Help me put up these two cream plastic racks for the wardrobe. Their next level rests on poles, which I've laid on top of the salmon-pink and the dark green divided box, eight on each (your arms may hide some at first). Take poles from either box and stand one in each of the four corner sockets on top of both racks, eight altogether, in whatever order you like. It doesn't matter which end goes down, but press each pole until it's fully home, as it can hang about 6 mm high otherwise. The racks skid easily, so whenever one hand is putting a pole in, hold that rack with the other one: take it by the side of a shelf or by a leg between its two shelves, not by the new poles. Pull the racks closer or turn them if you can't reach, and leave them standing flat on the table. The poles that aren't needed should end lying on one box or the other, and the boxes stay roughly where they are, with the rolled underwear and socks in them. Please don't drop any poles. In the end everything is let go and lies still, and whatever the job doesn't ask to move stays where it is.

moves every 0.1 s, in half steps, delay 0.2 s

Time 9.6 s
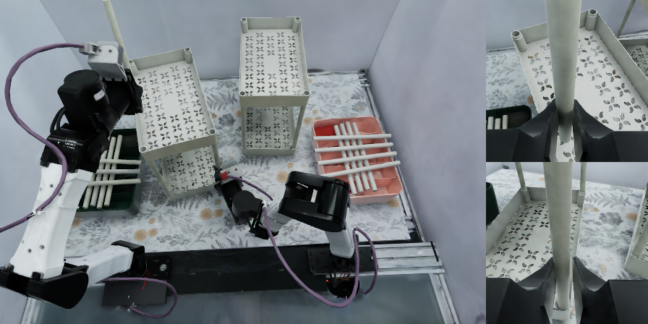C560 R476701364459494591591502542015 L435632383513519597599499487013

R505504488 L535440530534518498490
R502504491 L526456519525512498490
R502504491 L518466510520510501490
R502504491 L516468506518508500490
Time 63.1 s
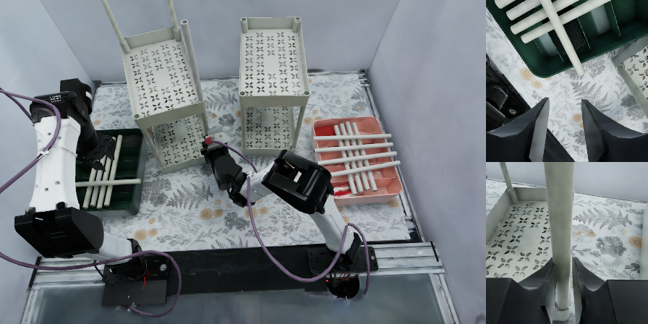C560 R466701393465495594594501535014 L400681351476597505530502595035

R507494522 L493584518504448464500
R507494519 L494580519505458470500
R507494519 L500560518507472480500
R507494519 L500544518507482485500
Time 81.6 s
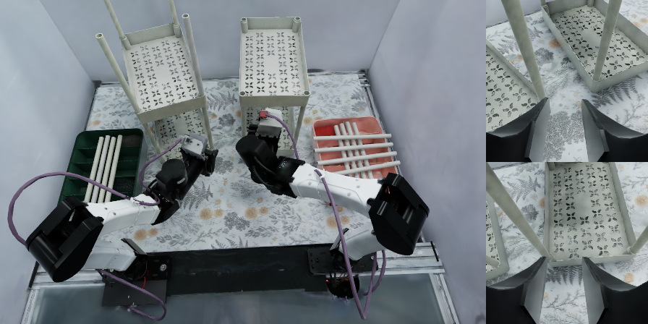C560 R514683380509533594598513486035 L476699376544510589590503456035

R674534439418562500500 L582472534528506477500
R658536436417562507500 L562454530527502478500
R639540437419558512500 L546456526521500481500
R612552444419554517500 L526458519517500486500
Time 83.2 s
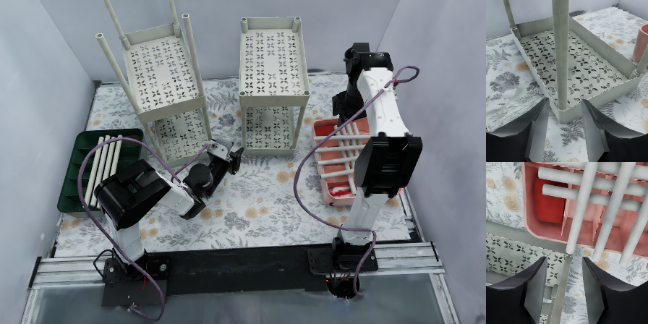C560 R573691397513598514512513402035 L491701382548494587588500452035

R474560469471512528500
R473550464472506520500
R477544459471504515500
R481538457471502512500
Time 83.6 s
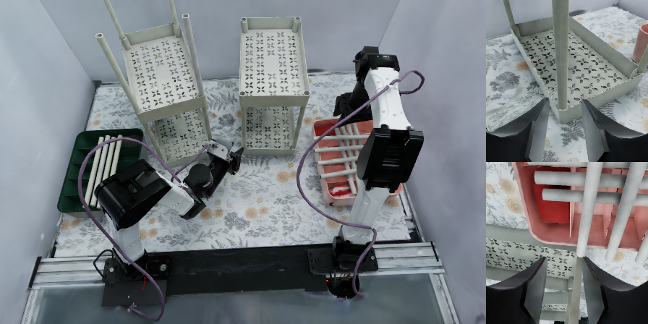C560 R572694399504599513506513401035 L491701382548494587588500452035

R484538454470502511500
R485538453470502511500
R484538452468502509500
R485536453469502508500
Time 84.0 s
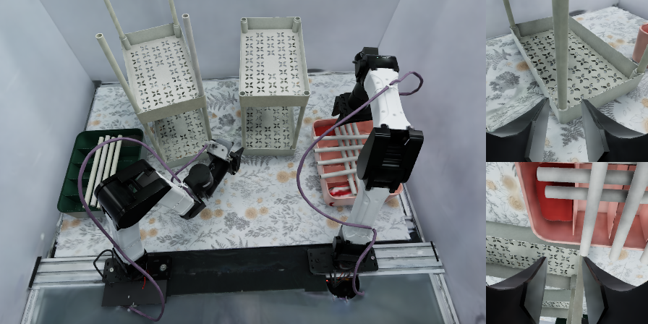C560 R572694399502599514505514401035 L491701382548494587588500452035

R488526458474502506500
R492512464480500504500
R494500471487500502500
R496496480494500500500
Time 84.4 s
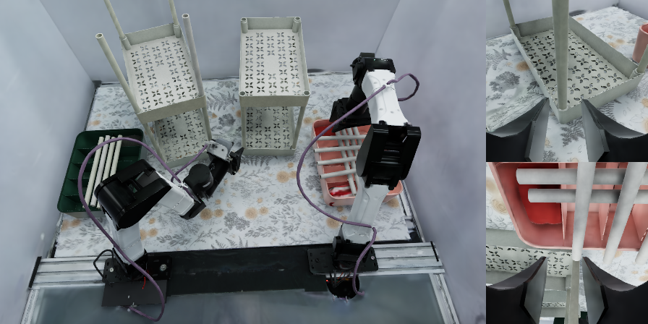C560 R570699396499600504504504400035 L491701382548494587588500452035

R498496490
R498496496
R500492500
R500492503
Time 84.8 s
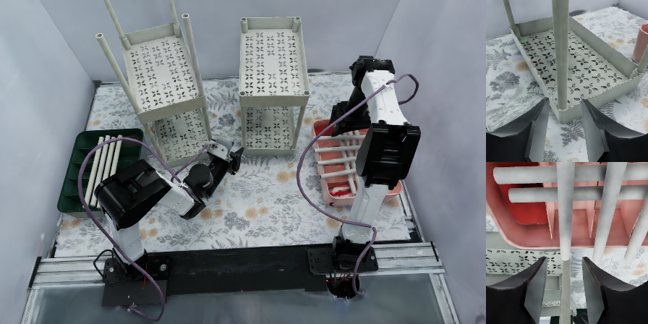C560 R570700393499600500504500400035 L491701382548494587588500452035

R500492503
R500492503
R500494503
R503494503
R503494503
R502494504
R500498506
R502500504
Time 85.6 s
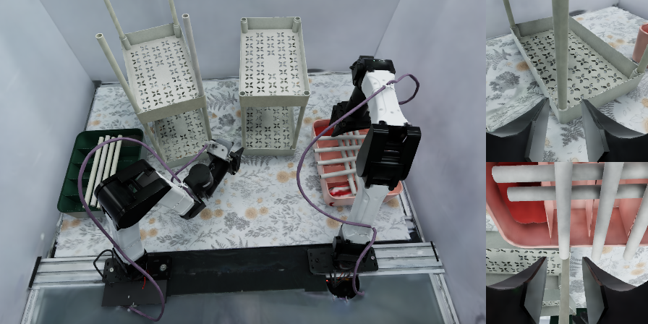C560 R570699393499600501504501400035 L491701382548494587588500452035

R502502504
hold
hold
hold
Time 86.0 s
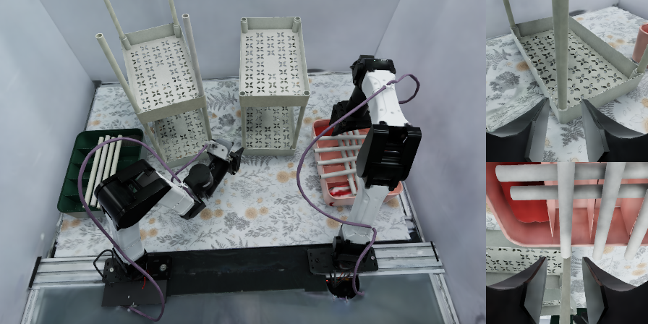C560 R570699394499600502504502400035 L491701382548494587588500452035

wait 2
R501512498497500500495 L505502512
R500524497497500500495 L509500526
R500546497 L521498550
R498562499 L533490568
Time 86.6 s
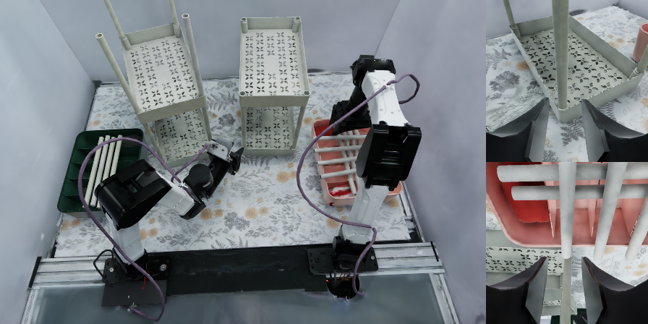C560 R570700393499600501504501400031 L491702382548495587588500452035

R499556504 L534484571
R500544513506502500500 L529488565
R501532517508502499500 L523490549
R501530514507502498500 L522490542
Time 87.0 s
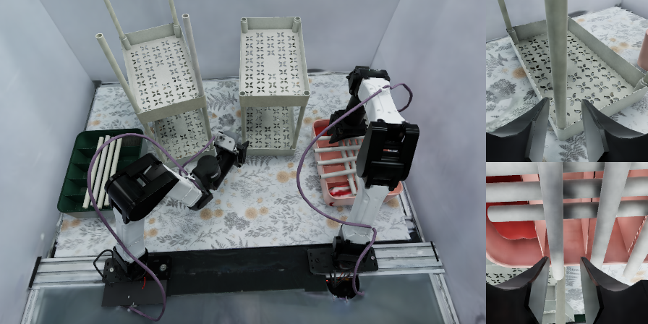C560 R570709392498600498503498400031 L496702391548495588588500452035

R501528511 L514490530
R501524508 L506488521
R502516507 L501488514503500497466
R502510507 L501484514503500497466
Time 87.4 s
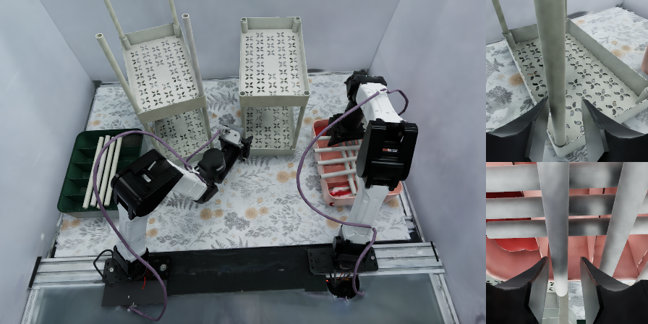C560 R570714393499600500503500400031 L499703395548496588588501452029

R502502504 L501484514503500497478
R502502504 L502484513504502498486
L502484513504502498486
L501484511504500498486
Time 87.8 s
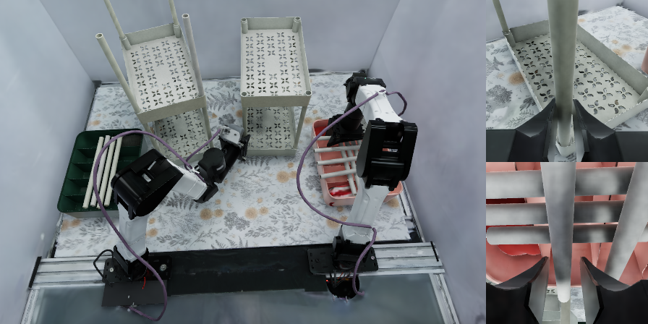C560 R570715393499600501503501400031 L499703395548497588588500452015

R500496500 L502484507
R500492500 L502486504
R500492500500500500470 L500486503
R500492500500500500470 L500486503505500497490
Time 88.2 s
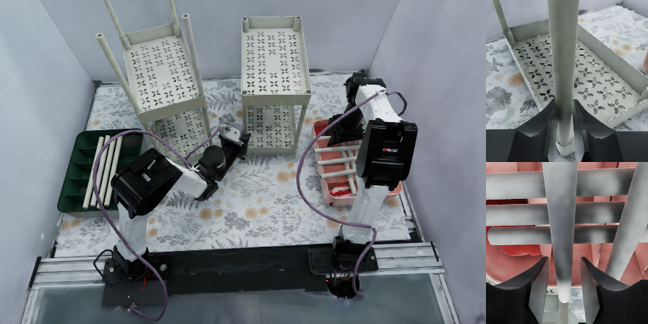C560 R570715393499600501502501400025 L499703396548497587587500451015

R500492500500500500481 L499486502
R500492500500500500488 L499486502
R500492500500500500488 L499486502
R500492500500500500488 L499486502
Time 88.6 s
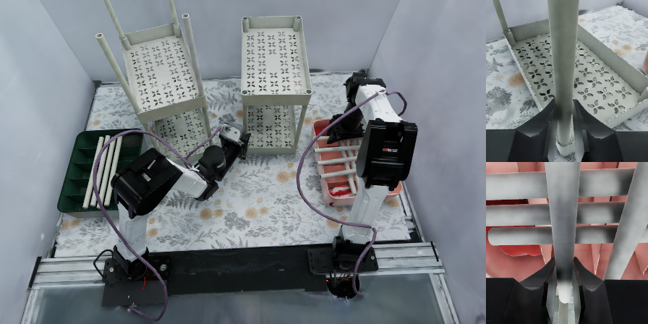C560 R570715393499600501502501400013 L499703396549497587587500451015

R500492500 L499486502
R499492502 L500486500
R500492503 L500486500
R500494506 L500488500
R499494504 L500488500
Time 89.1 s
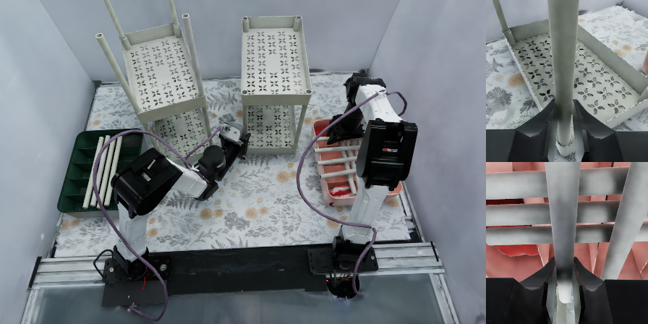C560 R570715393499600500502500400013 L499703396549497587587500451015

R500496503 L500488500
L500490500
L499490502
L500492500
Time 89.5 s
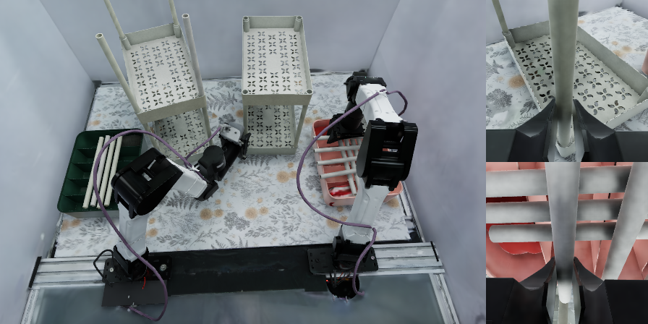C560 R570714393499600501502501400013 L499702396549496587587501451015

L499494502
L500494500
L500494500
L500496500
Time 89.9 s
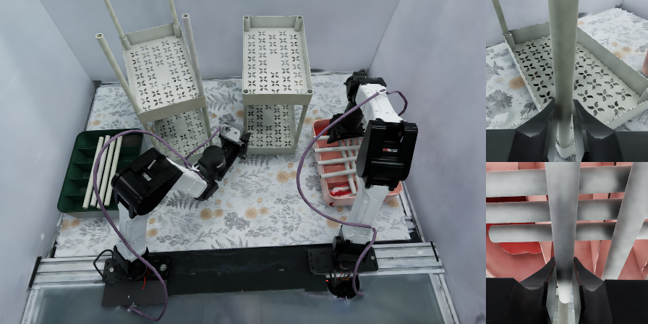C560 R570714393499600501502501400013 L499702396549495587587501451015

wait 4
R498488499 L500500487
R498476499 L501502477
R497448497500496494490 L501504462
R495426493499494489490 L499506449
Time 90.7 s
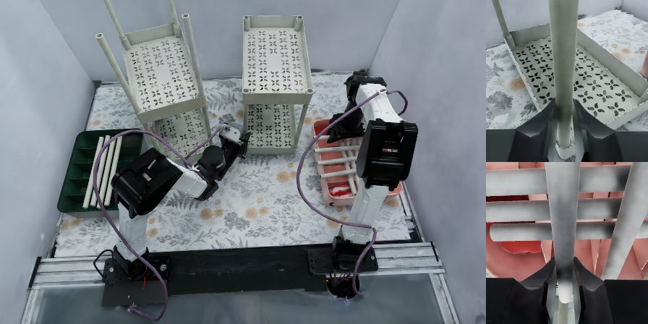C560 R570713394499600501502501400013 L499702396549494587587501451015

R500406482500480476490 L500506442499502502490
R506396468499466465490 L501502438
R517398456500452455490 L502500436
R528402453500442448490 L504500435
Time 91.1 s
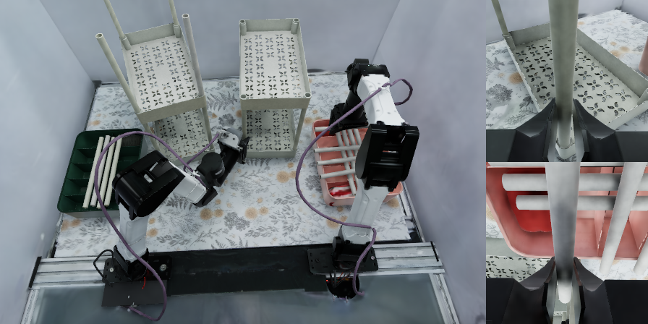C560 R570696395509599507511506401013 L498703390548494588588500452015

R529408454503434444490 L505500433497506503490
R527408463506432444490 L505502433497506503490
R517404475513430445490 L505502433497506503490
R509400487517428446490 L507502434497506503490
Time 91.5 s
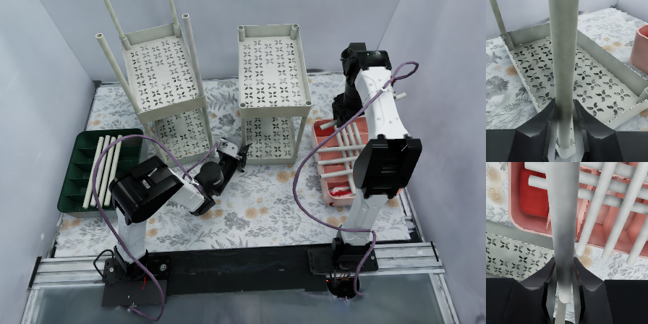C560 R571680388528594519541506409013 L498703382548494587588500452015

R498394496523428449490 L507502434497506503490
R491390508530430450490 L504502435497506503490
R481386518535432454490 L504504435497506503490
R473384525541432456490 L501504435
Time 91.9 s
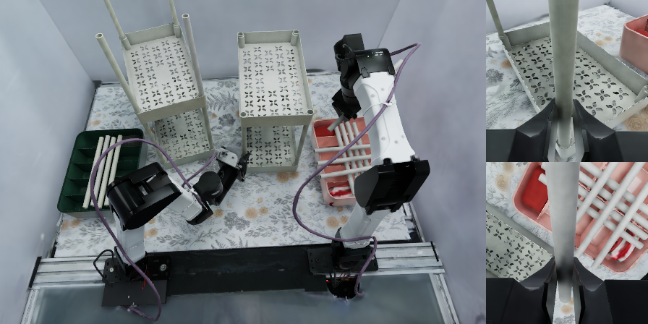C560 R568663384536584541571504429013 L499703374549494587587500451015

R465380531545432460490 L501504435
R460380534550434464490 L501504435
R452382538553434469490 L500502442
R445386539556434472490 L499502449499504502490
